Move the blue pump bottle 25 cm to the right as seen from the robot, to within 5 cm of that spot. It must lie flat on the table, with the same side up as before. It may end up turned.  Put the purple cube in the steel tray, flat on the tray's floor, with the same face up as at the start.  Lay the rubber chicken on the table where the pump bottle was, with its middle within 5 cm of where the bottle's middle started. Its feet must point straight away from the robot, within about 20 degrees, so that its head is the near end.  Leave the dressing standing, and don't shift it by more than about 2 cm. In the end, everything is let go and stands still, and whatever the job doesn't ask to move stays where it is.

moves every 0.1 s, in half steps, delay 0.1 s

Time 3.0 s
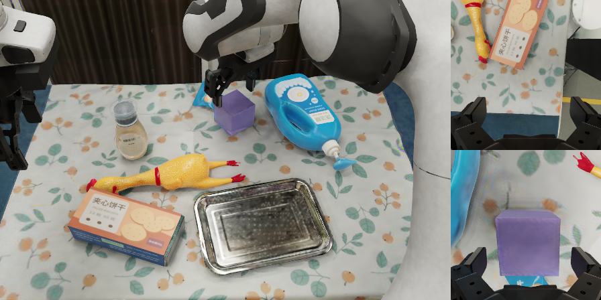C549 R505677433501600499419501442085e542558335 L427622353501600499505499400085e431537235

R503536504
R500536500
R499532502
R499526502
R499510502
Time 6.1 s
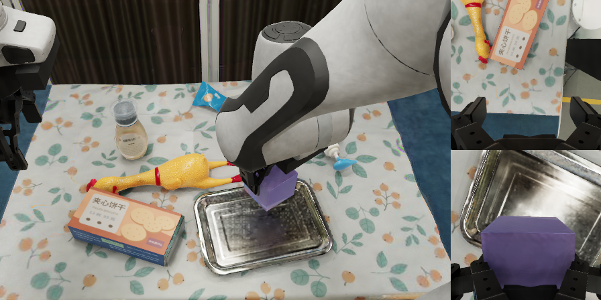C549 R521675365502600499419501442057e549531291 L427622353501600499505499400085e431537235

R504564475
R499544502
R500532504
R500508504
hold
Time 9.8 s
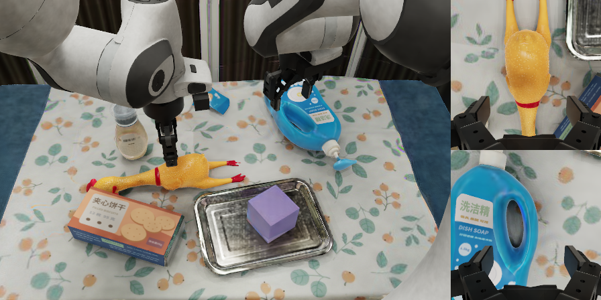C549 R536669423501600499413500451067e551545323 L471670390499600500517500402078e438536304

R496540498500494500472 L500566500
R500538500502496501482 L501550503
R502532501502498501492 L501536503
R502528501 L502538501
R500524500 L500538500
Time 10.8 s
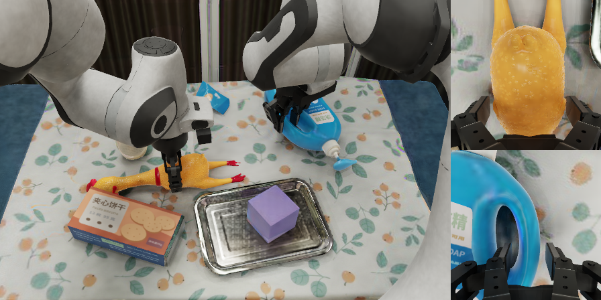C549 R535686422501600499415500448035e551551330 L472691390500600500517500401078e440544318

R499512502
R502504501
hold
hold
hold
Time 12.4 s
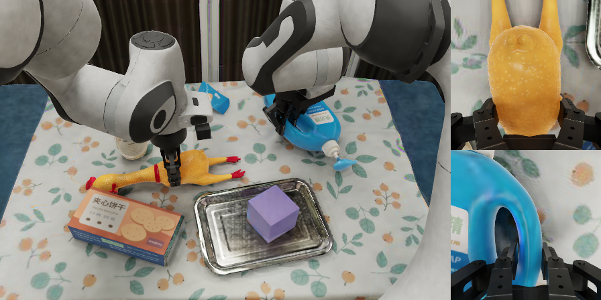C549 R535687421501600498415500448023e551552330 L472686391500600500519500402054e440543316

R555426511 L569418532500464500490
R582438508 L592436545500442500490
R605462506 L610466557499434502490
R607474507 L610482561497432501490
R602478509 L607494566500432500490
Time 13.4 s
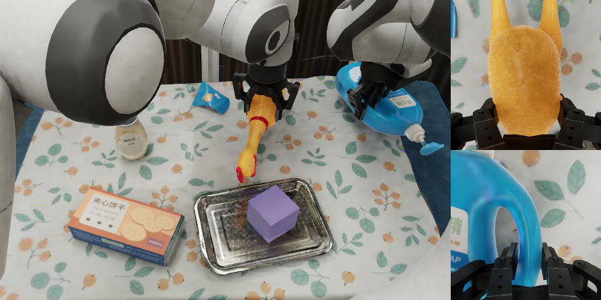C549 R584677422501600498415500448023e565549326 L526671418500600500598500482054e463563327

R581516514 L594548557500444500490
R565522514 L583564549500458500490
R530526512 L549564531499478502490
R512526511 L524554519500494500490
R503514511 L502530508
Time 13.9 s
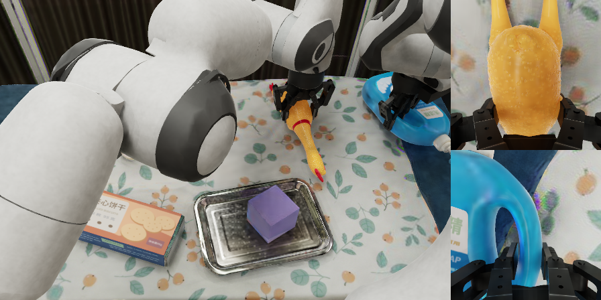C549 R597685422501600498415499448023e571554331 L543686427500600500599500514054e476586335

R503510511 L500520504
R503506506 L502508501
R503502506 L504502502
R503500506 L504496502
R503500506
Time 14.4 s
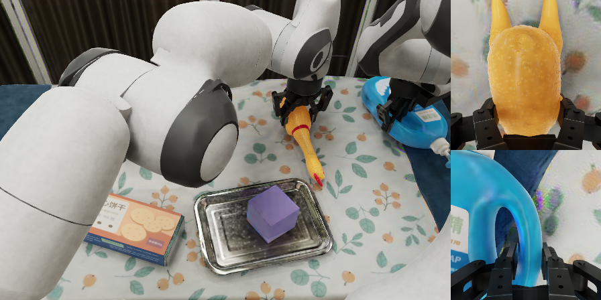C549 R597688423501600499415500448023e571555332 L543690428500600500599500515054e476590335

R502500505
hold
hold
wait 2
R502500501500500500514 L500500500500500500524
R502500501500500500512 L499500502500500500524
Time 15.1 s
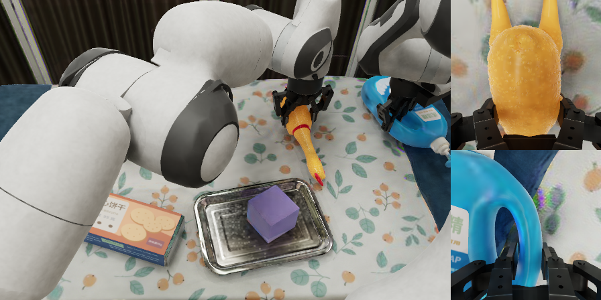C549 R598688423501600499415500448023e571556332 L543689428500600500599500515054e476590335

R502498501500500500512 L500500500500500500524
R499500497500500500505 L500500500500500500517
R502488496 L500488500500500500508
R502478496 L500476500
R500446496 L498444499
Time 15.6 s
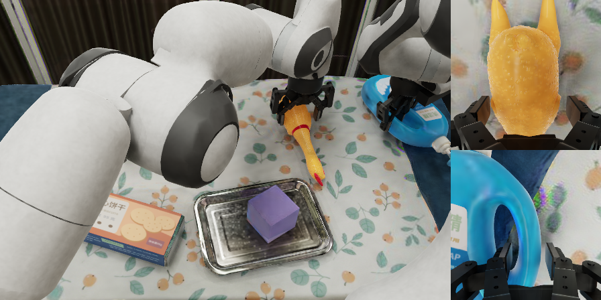C549 R598686424501600500415501448035e571555331 L543688428500600500599500515078e476589335

R497426494 L496420498
R495400488 L493396492
R493392483 L492388489
R490406472 L486404479
R488426464 L480422474
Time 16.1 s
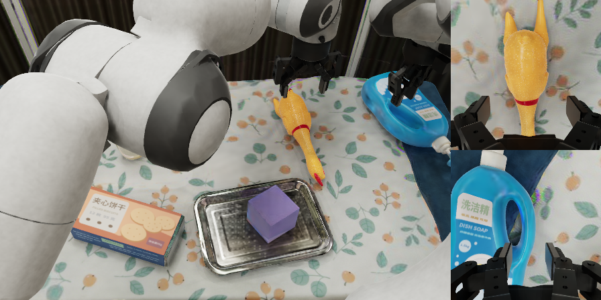C549 R598663423501600500415501448035e568546322 L542664427500600500599500515078e474577332

R490466463 L478462470
R492486468 L481486476
R494500481 L491504486
R497500494 L497504496
hold
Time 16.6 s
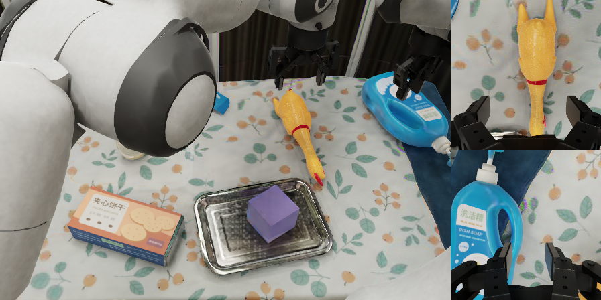C549 R596656417501600500415500448035e566540314 L539656422500600500599500515078e471566327

hold
R500500496
R499500497
R499500497
hold
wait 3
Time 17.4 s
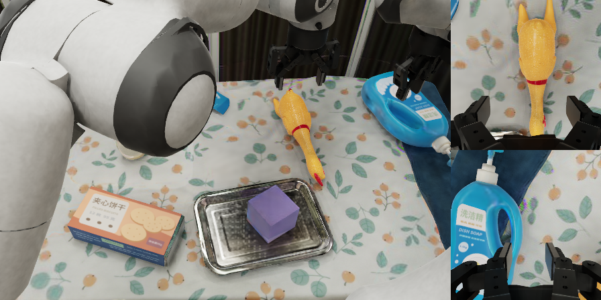C549 R596656417501600499415501448035e566540314 L539656422500600500599500515078e471566327

hold
hold
hold
hold
hold
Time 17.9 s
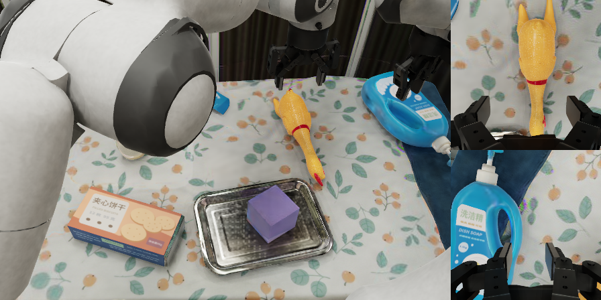C549 R596656417501600499415501448035e566540314 L539656422500600500599500515078e471566327

hold
hold
hold
hold
hold
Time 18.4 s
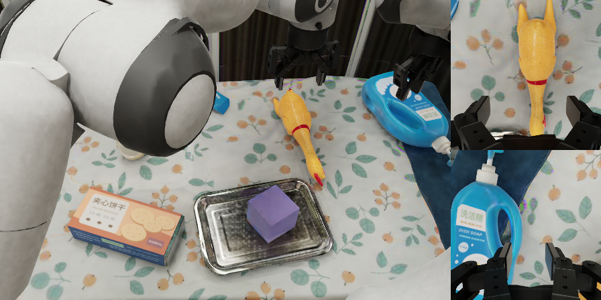C549 R596656417501600499415501448035e566540314 L539656422500600500599500515078e471566327

done
